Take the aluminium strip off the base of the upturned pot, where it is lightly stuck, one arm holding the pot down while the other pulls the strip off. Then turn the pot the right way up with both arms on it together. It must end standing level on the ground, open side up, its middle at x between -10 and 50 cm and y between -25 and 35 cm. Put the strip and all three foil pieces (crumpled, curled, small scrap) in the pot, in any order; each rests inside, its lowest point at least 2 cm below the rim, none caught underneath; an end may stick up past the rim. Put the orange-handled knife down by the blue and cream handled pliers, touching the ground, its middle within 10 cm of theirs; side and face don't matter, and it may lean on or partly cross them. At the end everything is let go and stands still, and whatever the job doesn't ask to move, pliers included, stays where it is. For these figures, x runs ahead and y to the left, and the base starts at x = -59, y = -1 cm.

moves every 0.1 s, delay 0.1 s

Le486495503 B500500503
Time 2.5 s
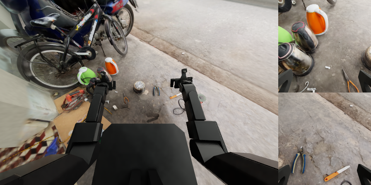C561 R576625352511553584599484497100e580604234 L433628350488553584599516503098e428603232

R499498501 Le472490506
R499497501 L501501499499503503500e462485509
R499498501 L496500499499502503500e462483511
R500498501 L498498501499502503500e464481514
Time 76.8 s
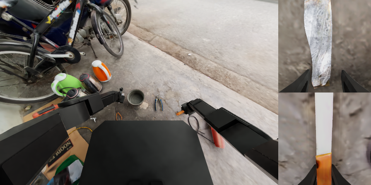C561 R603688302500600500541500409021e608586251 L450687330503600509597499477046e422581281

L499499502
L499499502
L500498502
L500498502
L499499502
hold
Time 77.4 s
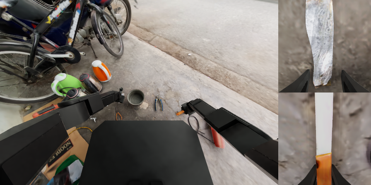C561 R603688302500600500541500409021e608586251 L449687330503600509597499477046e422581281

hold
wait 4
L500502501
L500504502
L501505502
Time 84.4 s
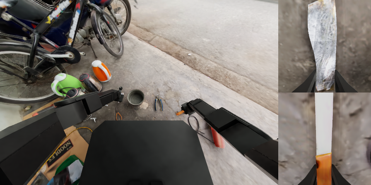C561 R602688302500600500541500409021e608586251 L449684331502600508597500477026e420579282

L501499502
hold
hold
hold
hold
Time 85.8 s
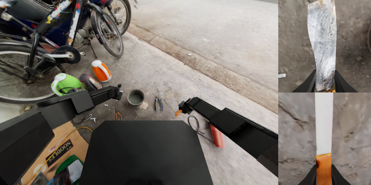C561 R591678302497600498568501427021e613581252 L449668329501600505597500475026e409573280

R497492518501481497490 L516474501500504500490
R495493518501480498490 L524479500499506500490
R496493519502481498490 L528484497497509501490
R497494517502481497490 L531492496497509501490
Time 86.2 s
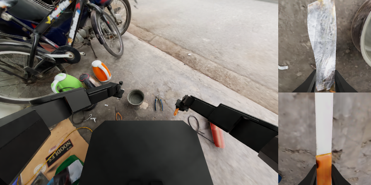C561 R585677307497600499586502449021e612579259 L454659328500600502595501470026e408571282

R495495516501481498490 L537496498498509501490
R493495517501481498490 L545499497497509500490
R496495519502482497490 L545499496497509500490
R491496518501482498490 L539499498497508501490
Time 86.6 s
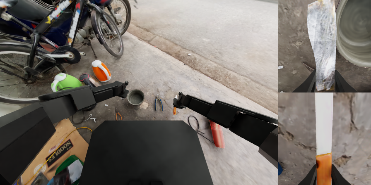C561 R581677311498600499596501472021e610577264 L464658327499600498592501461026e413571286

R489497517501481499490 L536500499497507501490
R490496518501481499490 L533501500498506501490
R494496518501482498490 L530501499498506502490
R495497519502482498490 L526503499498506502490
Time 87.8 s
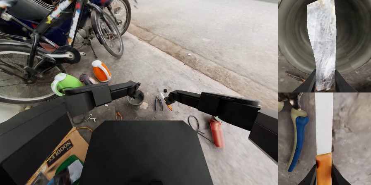C561 R565679320498600499592503539021e599574279 L484660326497600493587500450026e430573292

R506512508 L506504498
R511509507 L506503498
R513508506501502497490 L506503497
R511507505 L505502498
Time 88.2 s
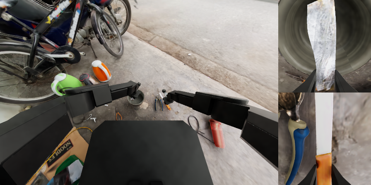C561 R564684322498600499592502538021e594576281 L485660326496600493587500450026e431573292

R508506503 L502502499
R507506502 L500502500
R508506502
R508506503
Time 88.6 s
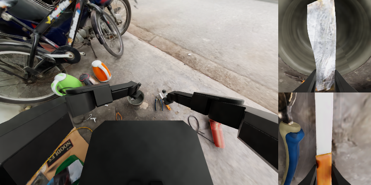C561 R565687322498600500593502538021e591578282 L486661326496600493586500449026e432574293

R507504503
R507501503
R508500503
R508499503
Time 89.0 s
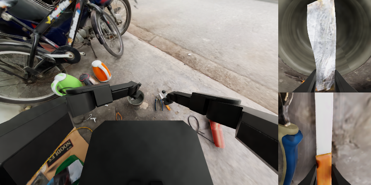C561 R565688322499600500593501538021e590578282 L486661326496600493586500449026e432574293

R508499503
R508499503
R507499503
R506499503
R504500502
R504500501
R504501501
R504500501
R504501500
R502500501
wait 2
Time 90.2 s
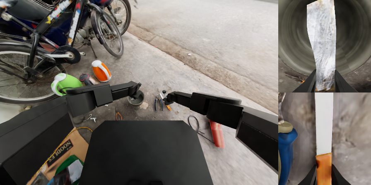C561 R566688322500600500593500537021e590578282 L486661326496600493586500449026e432574293

hold
L500507500
L500513501
L499517500
L499519497
L498523496499499500490
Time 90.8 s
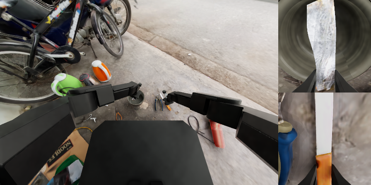C561 R566688322500600500593500537021e590578282 L487664327497600494586500449026e434575293

L498526496500499500490
L497525496
L497522496500498501490
L497518497
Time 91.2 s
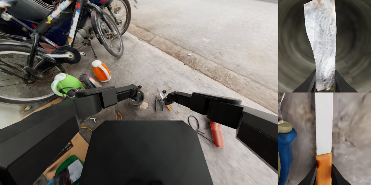C561 R566688323500600500593500537021e590578282 L487673327497600496586500449026e439577291

L497516496
L498513497500500500490
L498512497
L498511496
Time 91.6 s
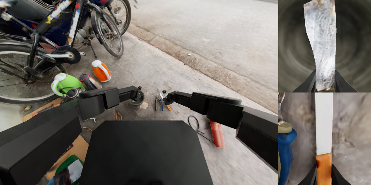C561 R566688323500600500593500537021e590578282 L487676328498600497586500449026e442579291

L498511496
L500511496
L499509496
L498506495
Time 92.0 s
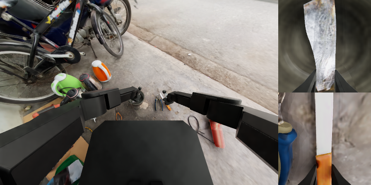C561 R566688323500600500593500537021e590578282 L487679328498600497586500449026e444579291

L498504496
L499504496
L499504496
L499503496
L500503497
L500502499
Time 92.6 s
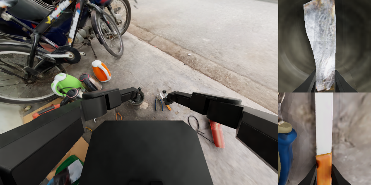C561 R566688323500600500593500537021e590578282 L486680327497600496586500449026e445580290

hold
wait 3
R500500500500500500514 L500500499500500499518
R500499500500500500509 L500500499500500499518
R500493500500500500507 L500488500500502500515
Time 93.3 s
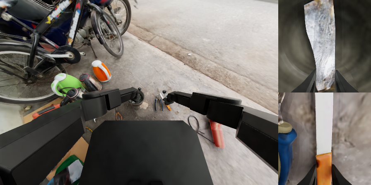C561 R567688323500600500593500537030e592577282 L486680327497600496586500449039e443580290

R499487500 L498476500500504500500
R497475501 L500458503501508499500
R497467501502500502500 L494446508502510500500
R499458502508504505509 L489446514503514500500
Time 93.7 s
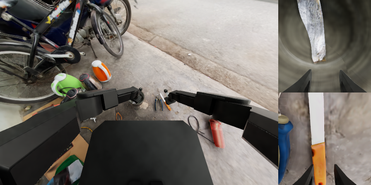C561 R569682322502600499593498536030e597575280 L487672323496600492583499444041e438578291

R502453501513507507509 L485455511503517499500
R501455497512507507514 L476476505502516501500
R499463490509506507510 L470490503501514502500
R493472491507504506506 L474495503501511502500
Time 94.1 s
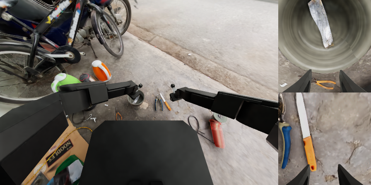C561 R575662325500598518597496524045e614566272 L481659325494600494567500426041e426569294

R492476493506503506505 L470495506501513502500
R496479495506504505500 L464496507501517502500
R497489493502503503500 L455499507502517503500
R495498493 L451501505501516504500
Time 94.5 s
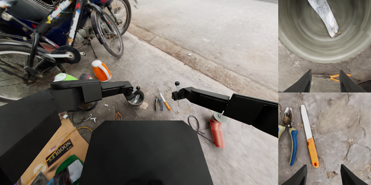C561 R576654325497596526598498519050e620563268 L473659324493600496550500413041e421565295

R493502495 L452503502501515504500
R493503496 L454503502501514503500
R493503496 L462502503501509503500
R494503496 L460503504501508504500
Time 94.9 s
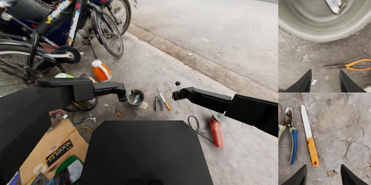C561 R576653324497596526598498519050e621563267 L459661322490600497528500404041e415561294

R495503496 L460505501501511502500
R496502498 L459504501501509503500
R497501499 L454505500501508504500
R498501500 L457506500501511503500
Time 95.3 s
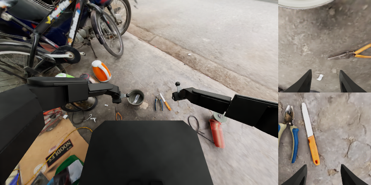C561 R575654323496597525598499519050e621563267 L448665320489599499512500401041e411558293

R498501500 L458506499501510503500
L455506499501509504500
L454506498501510503500
L457505498501509503500
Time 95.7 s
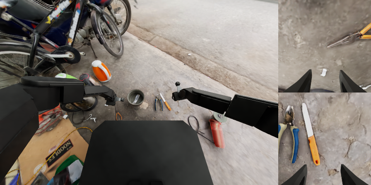C561 R575653323496597525598499518050e621563267 L435670317488599502491501400041e408557292

R499501500 L455506498501510504500
L457508499501512503500
L465505501500507503500
L470509505501503503500
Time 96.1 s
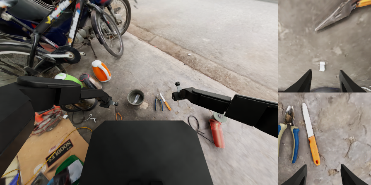C561 R575653323496597525598499518050e621563267 L424674314487599503476500403041e406557291

L477512508501502502500
L478514507501501503500
L490516504e508516497
L497515503e509516496
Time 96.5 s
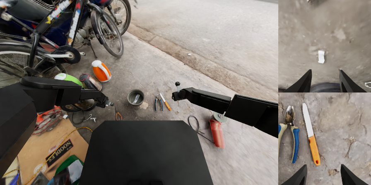C561 R575653323496597525598499518050e621563267 L415678317484599505473500404041e408558291

L500512505
L499508508
L499506509
L499507506
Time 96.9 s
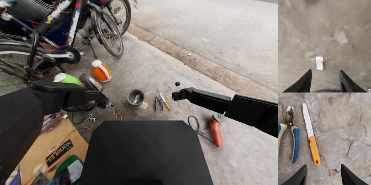C561 R575653323496597525598499518050e621563267 L414682317484599504473500404041e411563291

L499507505
L499507505
L500505504
L500502503
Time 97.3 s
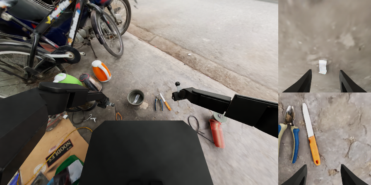C561 R575653323496597525598499518050e621563267 L414685319484599504473500404041e414565291

L500501501
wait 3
L500502502
L499504503
L499506502
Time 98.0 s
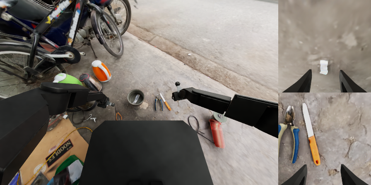C561 R575653323496597525598499518050e621563267 L414685319484599505473500404041e415566291

L499506501
L499506501
L498505502
L499505501
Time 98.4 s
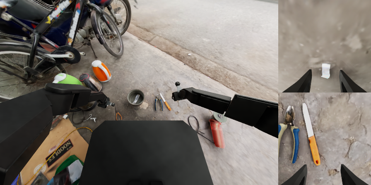C561 R575653323496597525598499518050e621563267 L414687320484599505474500404041e417567291

L499506500
L499504499
L499503499
L499503499500500500495
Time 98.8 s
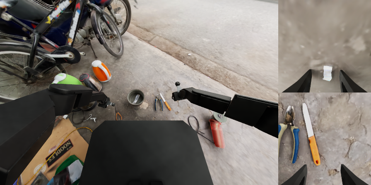C561 R575653323496597525598499518050e621563267 L414688320484599505474500404041e419568291

L499503499500500501495
L499503499501500501495
L500503498500500500491
L500503498500500500495
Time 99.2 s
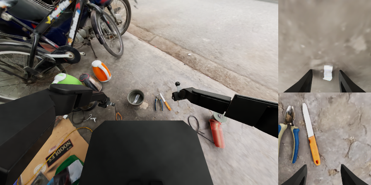C561 R575653323496597525598499518050e621563267 L414688320484599504474500403038e419569291

L500501498500500500491
L500500500500500500495 B500500500
L500500500500500500495
hold
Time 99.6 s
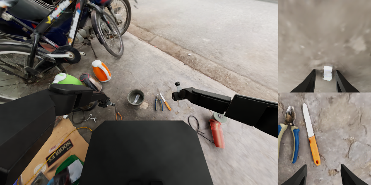C561 R575653323496597525598499518050e621563267 L414688321483598505473500404028e419568291

hold
hold
L500500498500500500495
L499500498500500500495
L501501497499500499491
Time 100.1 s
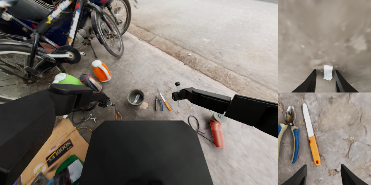C561 R575653323496597525598499518050e621563267 L414688321483598505473501404025e419568291

L500501499500500499491
L500501499500500500491
L499501499500500500491
L499501499500500500492
